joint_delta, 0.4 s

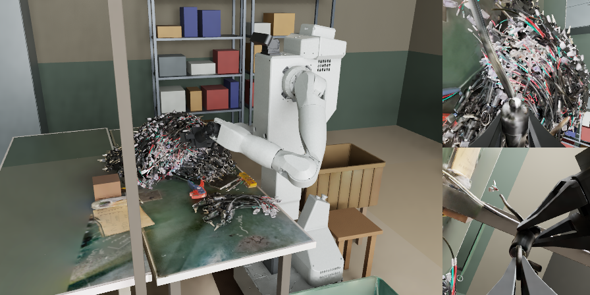R joints 21 -16 22 130 110 -1 18, 456 -42 247, 94 35 -2, -12 40 91, 5. L joints 28 44 -44 -120 136 18 -45, 506 -12 258, 38 -76 -53, 5 -56 83, 23. Camera 956 1706 881, -32 -88 -34, -94 34 0

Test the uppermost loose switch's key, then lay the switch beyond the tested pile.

R503498502503506501502519 L500500500500500499500477
